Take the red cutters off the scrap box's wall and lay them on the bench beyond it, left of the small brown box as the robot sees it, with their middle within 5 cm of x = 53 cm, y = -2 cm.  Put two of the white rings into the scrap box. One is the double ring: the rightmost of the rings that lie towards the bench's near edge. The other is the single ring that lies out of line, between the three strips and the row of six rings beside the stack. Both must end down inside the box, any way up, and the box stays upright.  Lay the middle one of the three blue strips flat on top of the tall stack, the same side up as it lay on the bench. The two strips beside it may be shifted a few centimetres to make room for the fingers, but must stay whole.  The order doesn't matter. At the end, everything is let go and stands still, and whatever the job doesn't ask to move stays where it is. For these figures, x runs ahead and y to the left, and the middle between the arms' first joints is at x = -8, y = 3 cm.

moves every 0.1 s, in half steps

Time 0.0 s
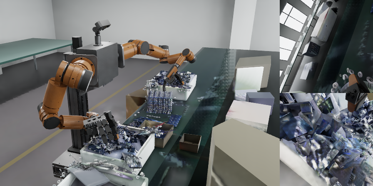C520 R462679563551583479534503594150e370662592 L590681800572564473441537428151e563633863

R502470482490488497494
R503442463478478493494
R498436449476476492487
R497436441476474494488e467440388
R495436436475474495486e470426385
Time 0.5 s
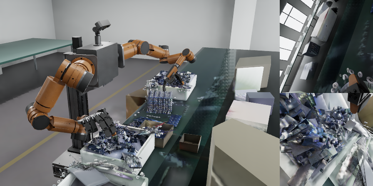C520 R462664551561575476515519597125e363651572 L590681800572564473441537428151e563633863

R494434432475474495487
R491434429475476495486
R490434427475476495487
R490434421475474495487
R488434417475474495487
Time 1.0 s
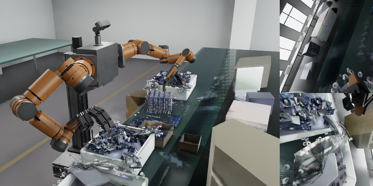C520 R460646531573564477494540591090e359625547 L590681800572564473441537428151e563633863

R488434415473476495486
R490436414473476495487
R495464451484488497500e501456485
R498492488e491494505
hold
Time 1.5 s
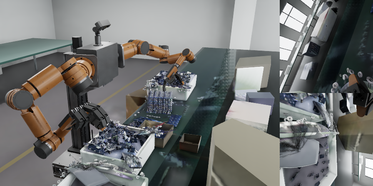C520 R458636518578558477485553583076e360609539 L590681800572564473441537428151e563633863

hold
hold
R504500499500498500500e503496497
R511500500497494503500e507490491
R520502503493490509500e513482484
R531502503490484512500e521474477
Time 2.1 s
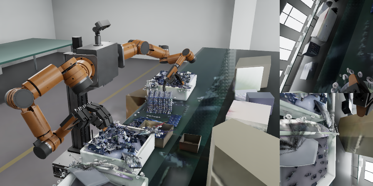C520 R462636518577561480477555580076e363606536 L590681800572564473441537428151e563633863

R540504504486480514500e531468469
R547506506481478518500e541462466
R557508509478474521500e550452462
R563510509477470524500e560446461
R567514509474468527500e568440464
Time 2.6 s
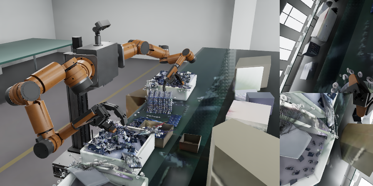C520 R476638521568572485448561560076e376594527 L590681800572564473441537428151e563633863

R569516508472468529500e577436467
R574518509469466531500e588432472
R577520508465466532500e599432478
R584520507465468532500e606430486
R586520509463468533500e614434496
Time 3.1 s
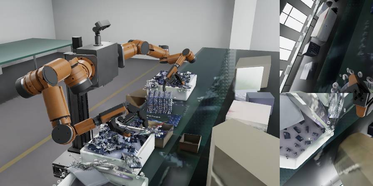C520 R497644523549585479418552521076e401576522 L590681800572564473441537428151e563633863

R591518511461468532500e621436509
R599516513457470529500e627440519
R604512517457470527500e630446533
R610512527458472526500e630454546
R618498535458474520500e625458560
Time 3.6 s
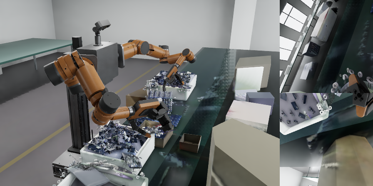C520 R525648527534583457406529481076e434562530 L590681800572564473441537428151e563633863

R620500547459474517500e623468567
R623498561459474515500e617476578
R624498576461476510500e609482587
R623494591463478505500e601490593
R618494606467478504500e589496597
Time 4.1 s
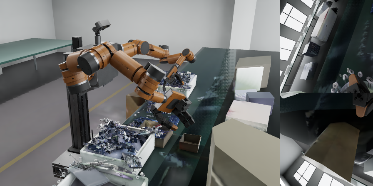C520 R555648543537569438410508456076e461556549 L590681800572564473441537428151e563633863

R611494621470478500500e580504600
R599496628476480498500e567508599
R591496635480482497500e558512598
R578498635481484494500e546514594
R565498640483484494500e536516591
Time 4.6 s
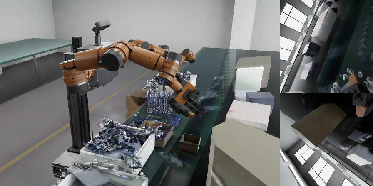C520 R583646581550551431420498440076e479559578 L590681800572564473441537428151e563633863

R553498636487484494500e529518585
R543500627492486495500e521518575
R532502614493488494500e515516565
R522500599496490495500e509514554
R516500577497494497500e506512545
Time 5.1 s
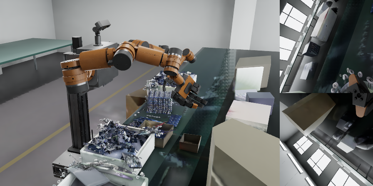C520 R591646609560544433426497432076e484563595 L590681800572564473441537428151e563633863

R510500556497496497500e503508531
R505500532e502504516
R502502512e502502506
R501502502
hold
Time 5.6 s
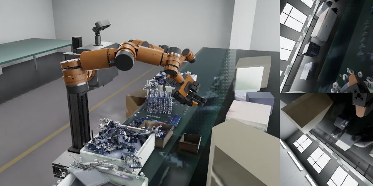C520 R593646616561543434428497431076e485564599 L590681800572564473441537428151e563633863

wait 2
R502500495e502502499
R512500481499508498500e503508501
R528500460500516496500e505516502
R539498445502522495500e510526503
R548496433504528492500e511534507
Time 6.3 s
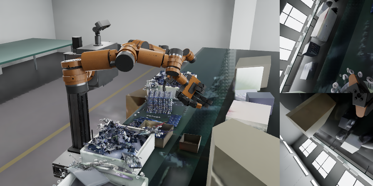C520 R600645607553542426418501442076e486569600 L590681800572564473441537428151e563633863

R554490433504530488500e512540508
R558482438503530486500e511546507
R563474451506528483500e513552506
R563468474509524479500e510558505
R560468507513518478500e508562505
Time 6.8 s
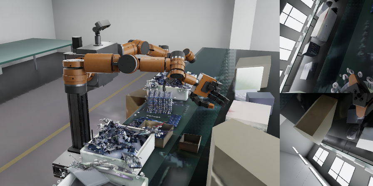C520 R615639595539542418408517465076e489581601 L590681800572564473441537428151e563633863

R555472544518510479500e508566504
R540484585521500482500e503566501
R523500626524492485500e499566498
R499524665527482492500e497568497
R468552695528474500500e495568498
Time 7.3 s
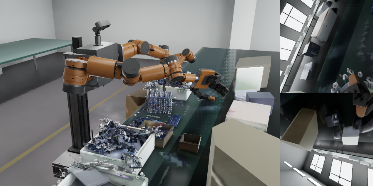C520 R622638628548556433413538470076e489600600 L590681800572564473441537428151e563633863

R434580714531470510500e492566496
R397608722531466520500e490564497
R358624717533466531500e489558493
R324636699529466538500e487552488
R298640675526466542500e487548488
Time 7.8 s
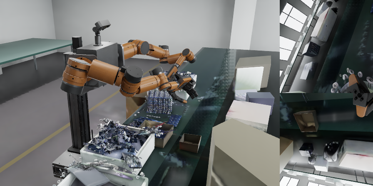C520 R586669685544585470416527454076e487616599 L590681800572564473441537428151e563633863

R283634645521470545500e487544488
R280622614516474549500e488538492
R290606584513478546500e489532493
R316584555509484541500e491526493
R343564537506486534500e492520495
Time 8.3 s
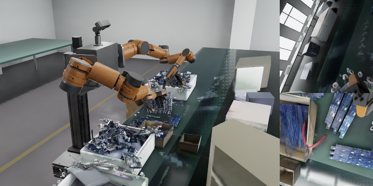C520 R531697710508599489421500439076e484624596 L590681800572564473441537428151e563633863

R384544522503490525500e494514496
R433524510501496515500e497508499
R478510504e497504499
R496502501
hold
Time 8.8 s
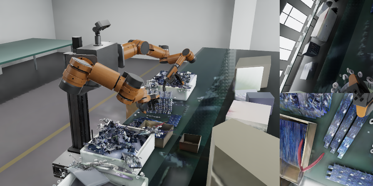C520 R520701713500600490423493437076e483626596 L590681800572564473441537428151e563633863

hold
hold
R499500503e500500500
R497500510502506499500e500500504
R495504515503514497500e500500506
R490512512502518493500e500500511
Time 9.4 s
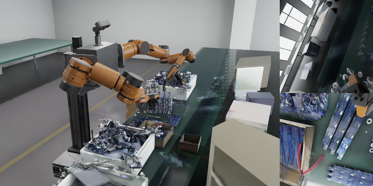C520 R519702714501600491418496443076e483626597 L590681800572564473441537428151e563633863

R486520503498520494500e498502511
R483532489492522496500e499500513
R480538475487522499500e501498515
R479540467485520499500e500498513
R482534468487514500500e499500509
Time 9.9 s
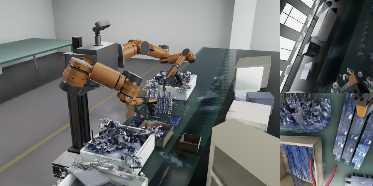C520 R516710710502598482409495460076e483626600 L590681800572564473441537428151e563633863

R487522477491508499500e500500506
R495508491e501500502
hold
hold
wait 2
R501502502
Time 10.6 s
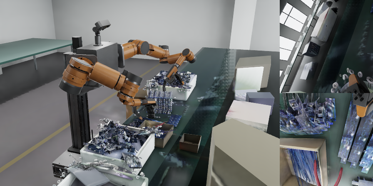C520 R514713707502598478407493463076e483626601 L590681800572564473441537428151e563633863

hold
R500504500
R500504500
R500506500
R500506500
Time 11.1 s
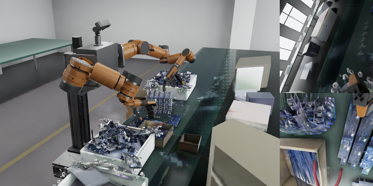C520 R514714707502598478407494463076e483627601 L590681800572564473441537428151e563633863

R500504500
R500500500
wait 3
R489500506
R479500512
R476500515
